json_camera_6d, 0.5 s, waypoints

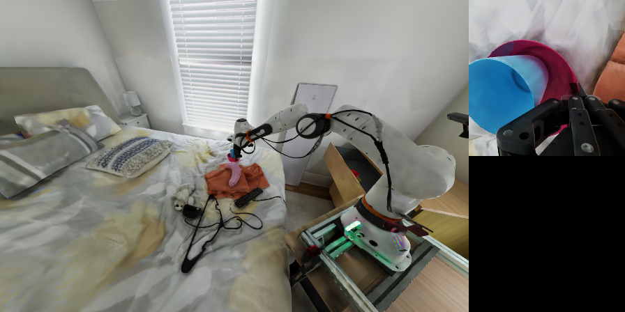R 18 27 1115, -8 77 63, 36 62 -70, 2. Camera 693, 3 -83 -56
{"arm": {"position": [0.018, 0.027, 1.115], "rotation": [0.930, -0.171, 0.326, 0.359, 0.616, -0.702], "gripper": 0.002}}

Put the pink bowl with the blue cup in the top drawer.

{"arm": {"position": [0.085, -0.041, 1.024], "rotation": [0.932, -0.176, 0.315, 0.343, 0.703, -0.622], "gripper": 0.000}}
